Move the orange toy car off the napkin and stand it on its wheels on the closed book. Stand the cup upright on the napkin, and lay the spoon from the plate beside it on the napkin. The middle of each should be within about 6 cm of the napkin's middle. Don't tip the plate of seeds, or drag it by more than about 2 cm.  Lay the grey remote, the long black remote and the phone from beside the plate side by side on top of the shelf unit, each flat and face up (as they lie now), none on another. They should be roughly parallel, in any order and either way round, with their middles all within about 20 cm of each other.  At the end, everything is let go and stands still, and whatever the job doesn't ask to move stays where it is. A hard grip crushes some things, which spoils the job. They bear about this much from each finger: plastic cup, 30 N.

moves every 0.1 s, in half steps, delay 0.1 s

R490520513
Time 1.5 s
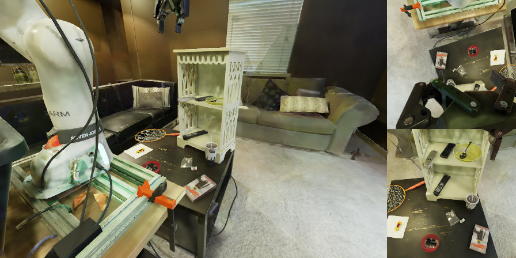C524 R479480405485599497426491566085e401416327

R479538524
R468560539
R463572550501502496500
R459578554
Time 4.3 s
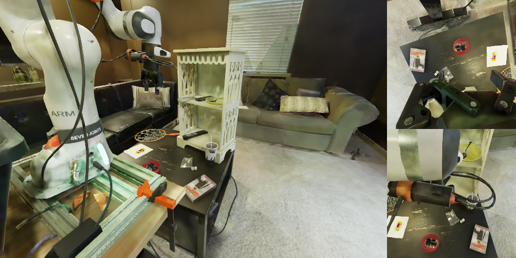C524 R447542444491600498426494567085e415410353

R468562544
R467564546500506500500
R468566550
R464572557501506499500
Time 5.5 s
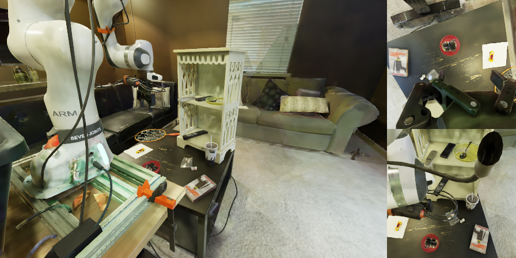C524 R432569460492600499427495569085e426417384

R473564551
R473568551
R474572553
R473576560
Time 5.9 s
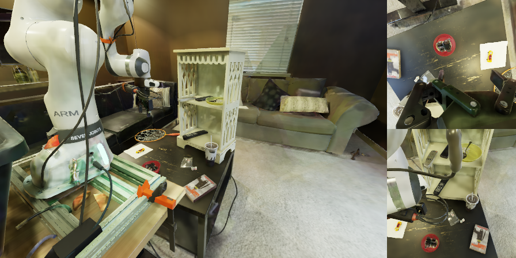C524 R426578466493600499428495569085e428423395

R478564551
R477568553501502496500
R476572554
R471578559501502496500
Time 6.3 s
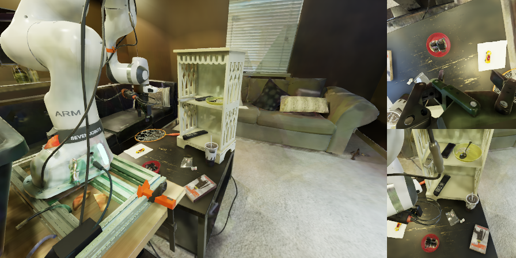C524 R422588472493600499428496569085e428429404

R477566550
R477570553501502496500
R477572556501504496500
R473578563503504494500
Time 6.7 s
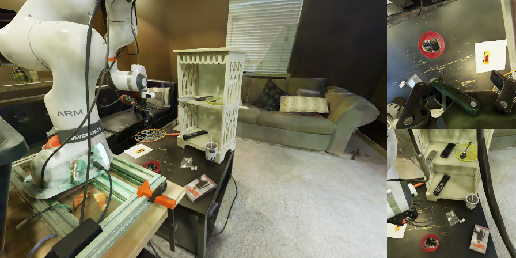C524 R417597477494600499428496570085e425437413

R477566553
R476570554
R474574556
R473580563
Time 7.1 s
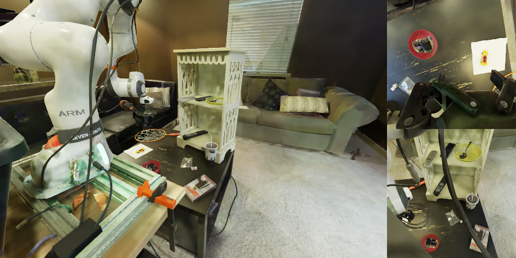C524 R412606483495600499429497570085e422446420

R480566553
R478570554503502494500
R476574557503502494500
R470578563503502494500
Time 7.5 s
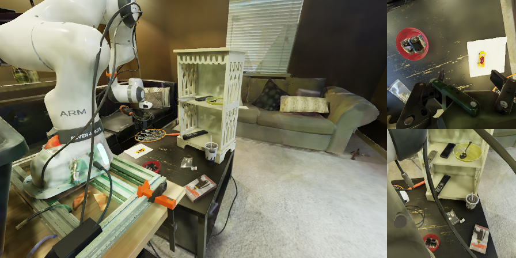C524 R407615489495600499429497570085e419455426

R476566554503502494500
R476570554
R476574554
R473580560
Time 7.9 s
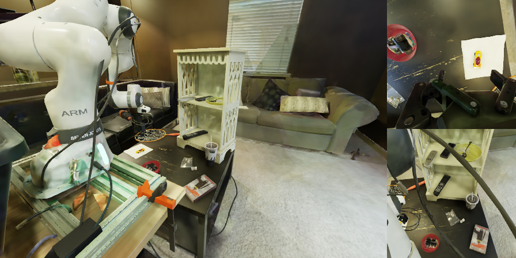C524 R402624495496600500429497570085e415465430

R478566551
R478568548499504496500
R480562547497504494500
R481558546497504494500
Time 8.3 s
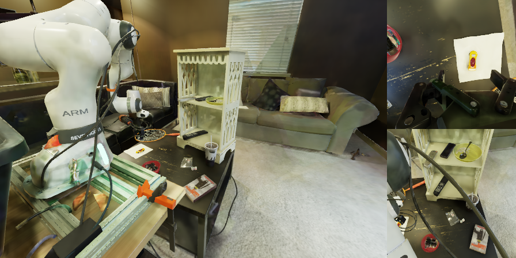C524 R398634501496600501429497571085e412476433

R481554543497504494500
R484546537499504496500
R492534528
R495528523
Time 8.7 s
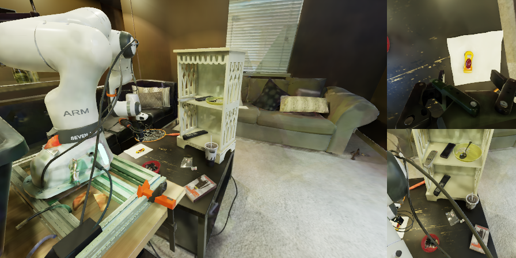C524 R395640505497600501429497571085e410483434

R498522520
R498520520
R496520518
R495520517
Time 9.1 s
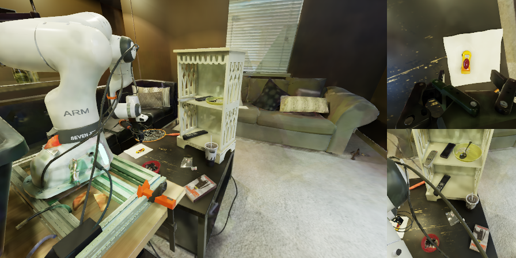C524 R394643507498600502429497571085e409488434

R493520516
R495518514
R497514511
R500508508
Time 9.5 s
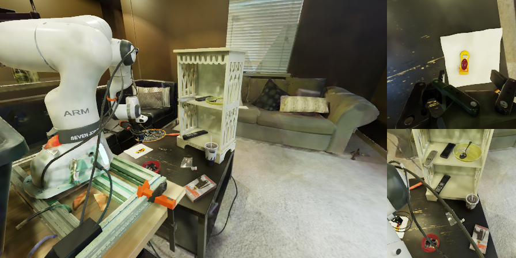C524 R393645509498600502429497571085e408490434

R502506507
R503502506496504496500
R501502504
hold
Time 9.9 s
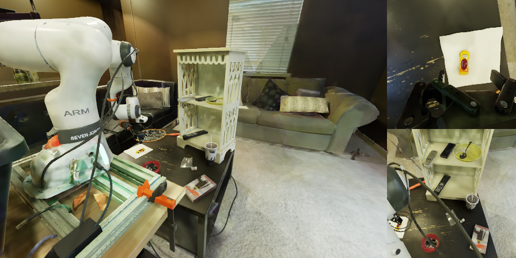C524 R393645509499600500430499572085e408492434

hold
hold
hold
hold
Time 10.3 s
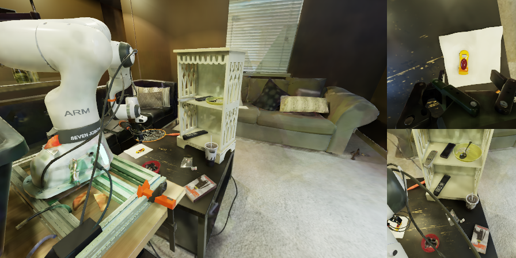C524 R393646509500600500431500572085e407492434

hold
hold
hold
R499518504501500501470
R499538507501500501470
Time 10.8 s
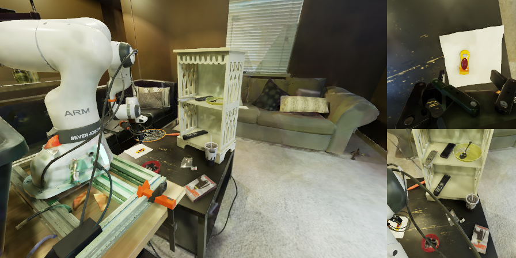C524 R393646509500600500431500572082e407494434

R497564511501500501473
R495578514501500501483
R496574516501500501493
R495566517
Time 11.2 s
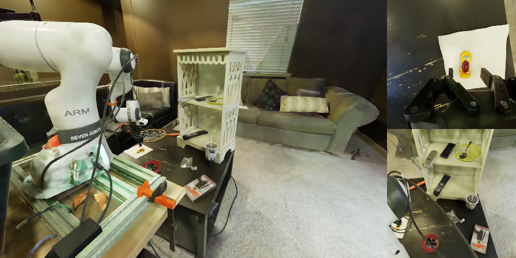C524 R393654510500600500431500572055e407501434

R495554517
R495536517
R495530514
R495526511
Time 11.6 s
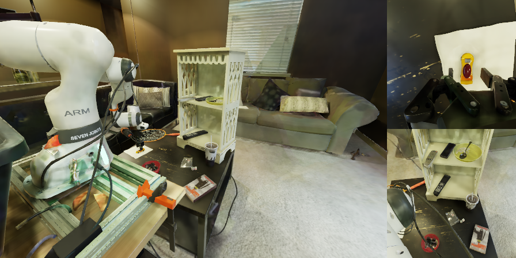C524 R393661511500600500431500573055e407509432

R494526509
R496520507
R494520506
R494520506
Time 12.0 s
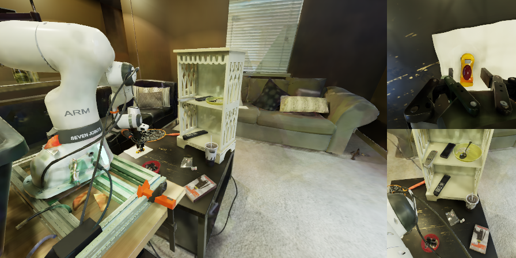C524 R393663511500600500431500573055e407513431

R496522504
R496522504
R496516504
R496510504
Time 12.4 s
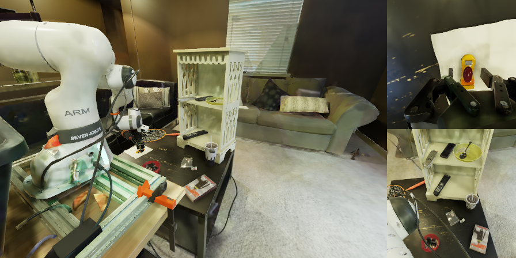C524 R393666511500600500431500573055e407516431

R496506504
R496502504
R496502504
R496502501
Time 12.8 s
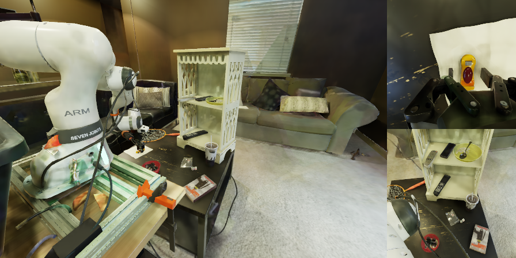C524 R393666512500600500432500573055e407517430

R496502501
R497502500
hold
hold
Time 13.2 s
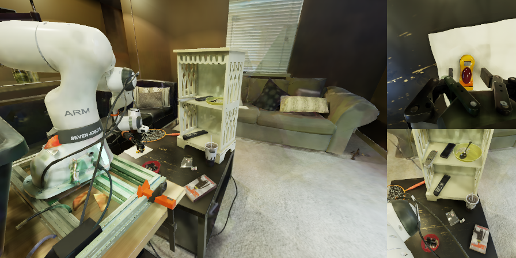C524 R392667512499600501431499572055e407518430

hold
hold
R501500499500502500460
R501500499500502500460
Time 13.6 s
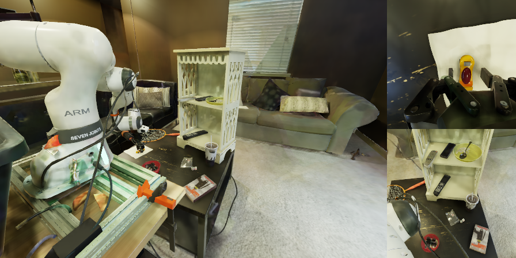C524 R392667512499600501431499572051e407518430

R501500499500502500460
R501500499500500500460
R501500499500500500468
R501500499500500500473
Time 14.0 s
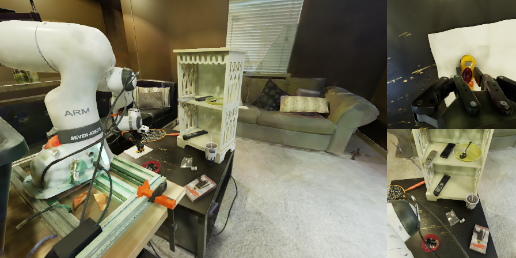C524 R392667512499600501431499572027e407518430

R501500499500500500473
R501500499500500500473
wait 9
R503476497
R506452494
R519412483
R531376474
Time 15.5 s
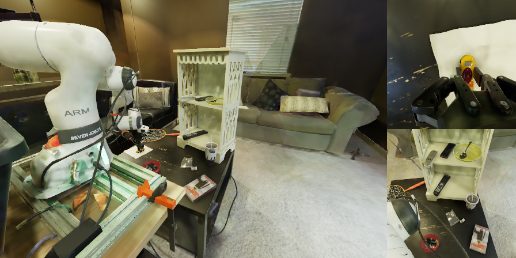C524 R393664512499600501431499572027e407513431

R560366449
R582368424499500499490
R571400427
R574430421
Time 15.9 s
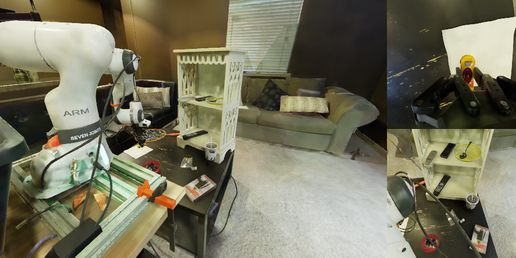C524 R401650507498600501432498573027e411496434

R569454422499500499490
R575468422
R561474442
R564476448
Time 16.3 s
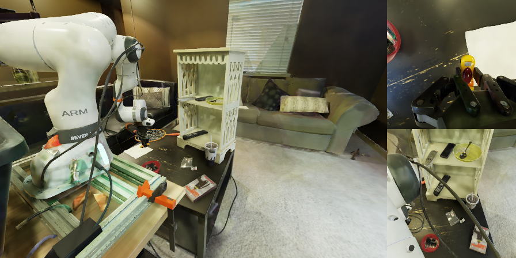C524 R410647496498600499432499574027e416486435

R567476448
R574476444
R561476456
R566476455503500497490
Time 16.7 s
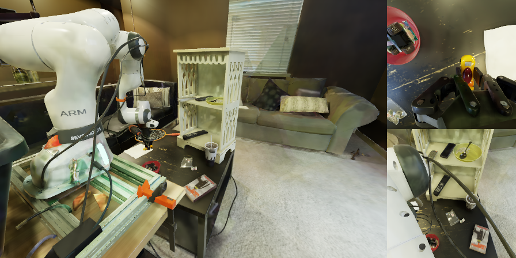C524 R419647488498600499433499574027e422483434

R570476453
R577476446
R563478458
R566478455
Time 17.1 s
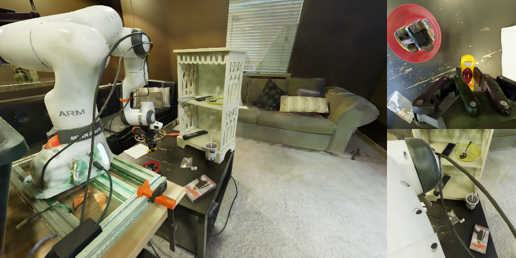C524 R427647481498600498433500574027e427480433

R570478453504500499490
R578478448
R564478459
R567478456
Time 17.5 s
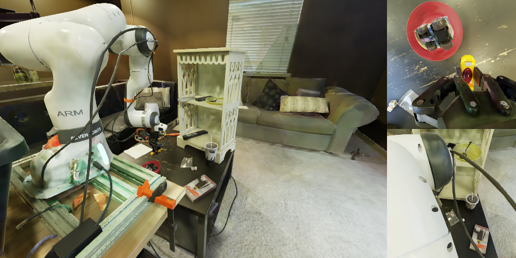C524 R436647473497600498434500575027e433479432

R568478455
R575478448503500497490
R563478461
R569478458
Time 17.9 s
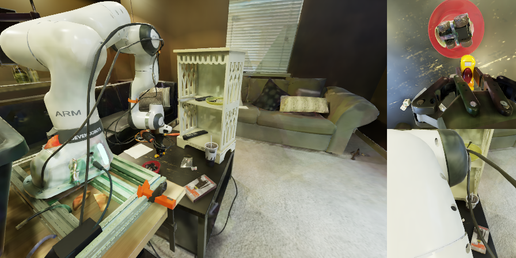C524 R445647465497600498434500575027e440478430

R570478456
R578478448
R564480459
R567480456504500499490
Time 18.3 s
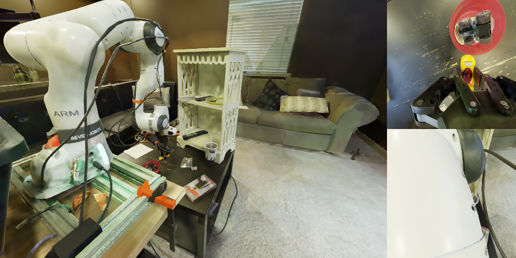C524 R454647458497600498434500575027e446477428

R571480455
R580480449
R566480461
R569480458503500497490
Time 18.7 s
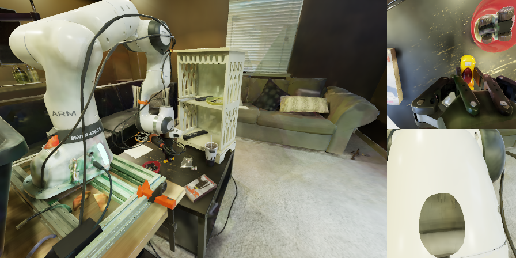C524 R463646451497600498435499576027e454476424

R571480455
R578480448
R566480461
R570480456504502499490
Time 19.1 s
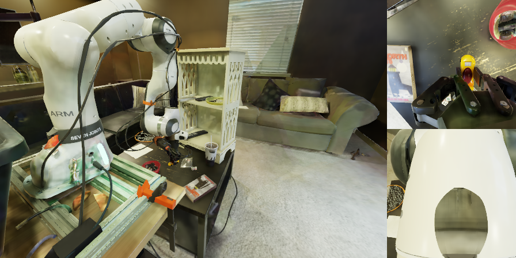C524 R471646443497600498435500576027e461476420

R573482453
R580482446
R564482459
R567482456
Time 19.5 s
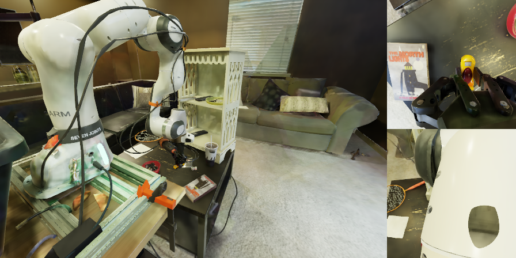C524 R480646436496600498436499577027e468476414

R571482455
R580482449
R567482459
R571482455503500497490
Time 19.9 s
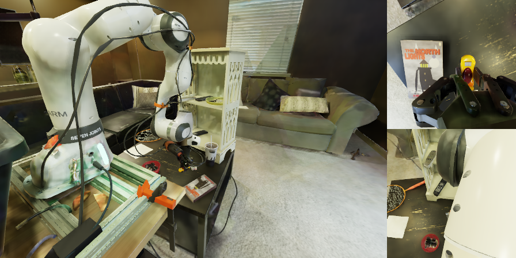C524 R489646428496600498436499577027e474476408

R576484453
R584486448
R570486459
R569508461500500497490
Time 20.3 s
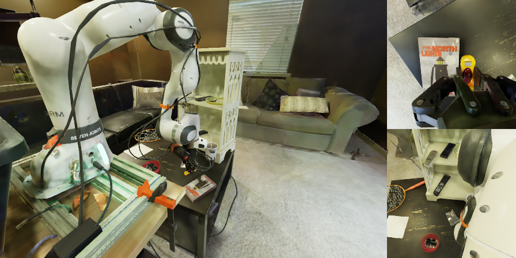C524 R498646421497600500437498577027e480476402

R563528464
R560544466500500497490
R549544475
R539552482
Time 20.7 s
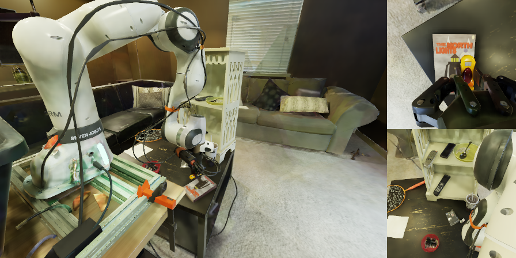C524 R504649416497600500438498578027e484479397

R531552491501498496490
R528550497
R525544500
R528538499503498494490
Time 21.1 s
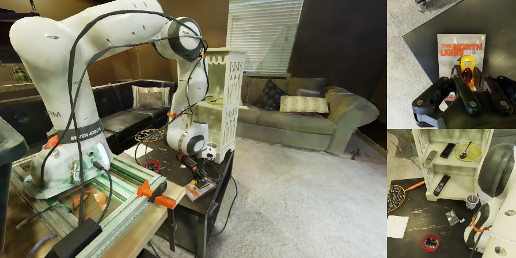C524 R505655414497600499438498578027e486485395

R528530499503498494490
R528526499503498494490
R527524498503498494490
R525524500503498494490
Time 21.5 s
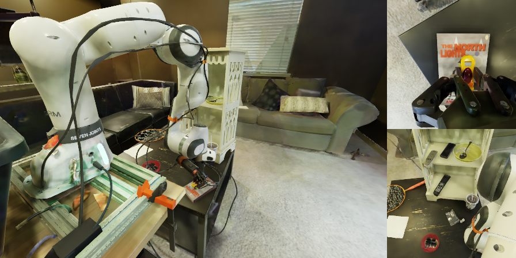C524 R506658414497600499437498578027e486489396

R525524500503498494490
R525520500503498494490
R525514500503498494490
R525508500503500494490
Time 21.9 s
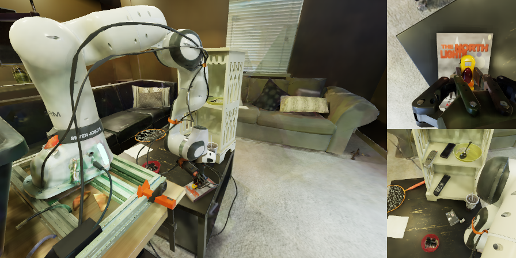C524 R506661414497600499437498578027e486491395

R524504498503500494490
R523504500503500494490
R520504500
R511504500
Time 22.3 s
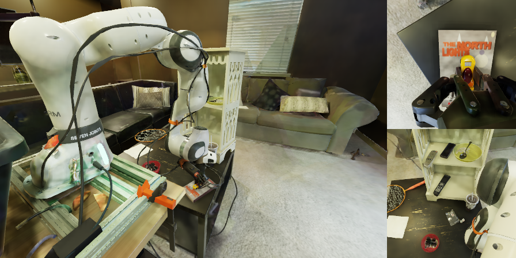C524 R508661414499600500437499578027e486492395

R506502500
hold
hold
hold
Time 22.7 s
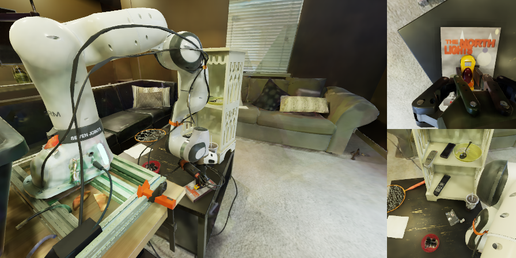C524 R509662414499600501437499578027e486493395

hold
R500498500500500500515
R500498500500500500515
R500498500500500500515
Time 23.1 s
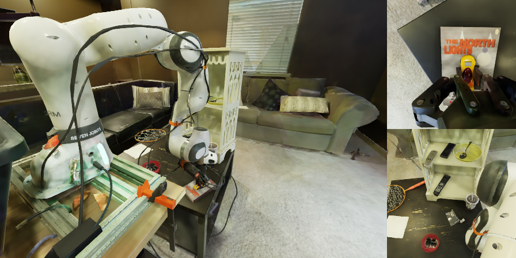C524 R509662414499600501437499577033e486493395

R500498500500500500508
hold
hold
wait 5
R500472500500500500540
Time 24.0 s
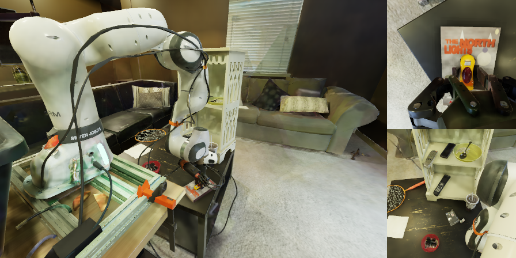C524 R509662414499600501437499577042e486492395

R500448500500500500540
R499402499499500501540
R493362496499500501531
R490334493497502503521
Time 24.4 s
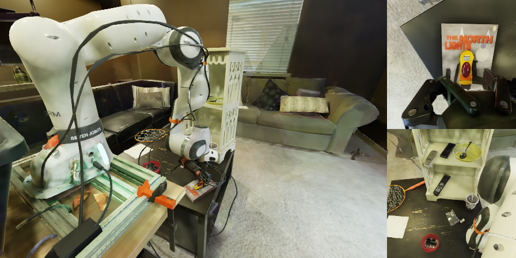C524 R511655415501600502436499577073e486485395

R483320489497502503512
R479362485496502504500
R470388482494500506500
R469410484494500509500
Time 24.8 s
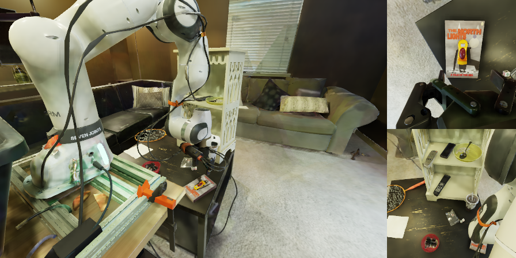C524 R513634415503600503437499578085e484468392

R470440488494500509500
R476460491496500507500
R480476489494500506500
R481486490494498506500
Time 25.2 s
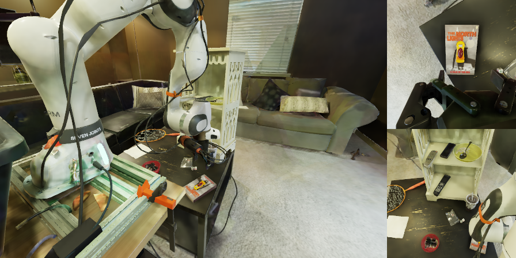C524 R511628415502600503437499578085e482460390

R483490492494498506500
R486490495496498504500
R489490497
R494492497
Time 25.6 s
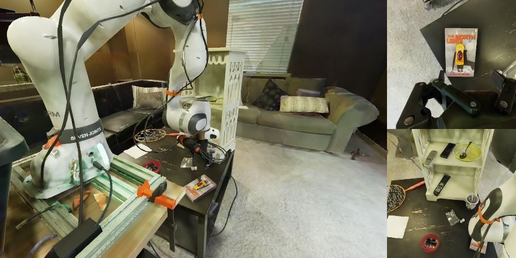C524 R509627414500600501437499578085e482459390

R497494497
hold
hold
hold
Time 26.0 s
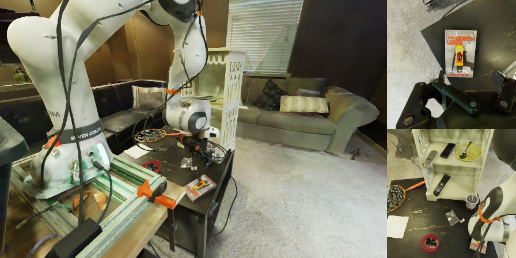C524 R509626414499600501436499577085e481458390

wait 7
R500504500e501504501
R503506497499504501500e501504501
R504510490497510503500e503508503
R505516483494514503500e504510501
R504522476492518506500e506514503
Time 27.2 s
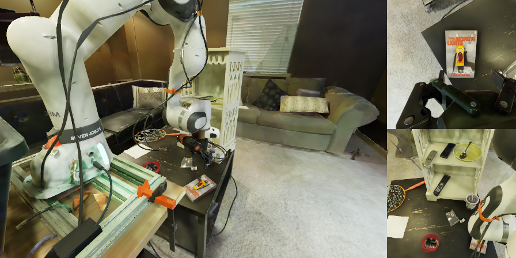C524 R509626412499600500439499580085e481458390

R505528469490524507500e509520503
R509532464489532509500e510524504
R508538463487534510500e511530505
R504540462488538513500e513534504
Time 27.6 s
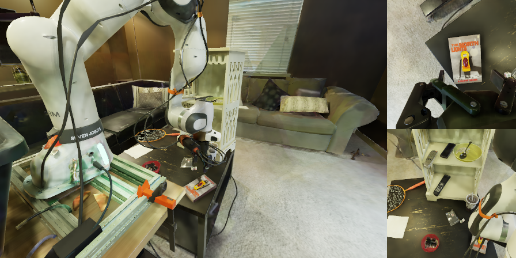C524 R509629407494600495451502587085e482459390

R496544460488542513500e514536505
R491546461488546516500e516540504
R484548462489550517500e516542504
R478548468489554520500e516544504
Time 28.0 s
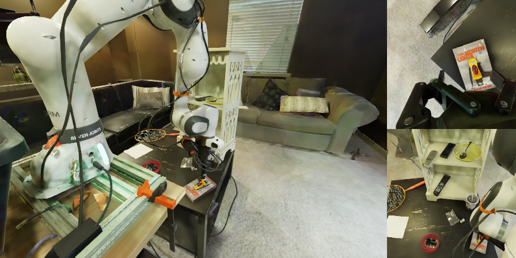C524 R506633400484598491473505596085e483462390

R471548475492556523500e516546504
R466548484493558524500e516548504
R460548495496562524500e517550503
R456548508499564527500e516552501
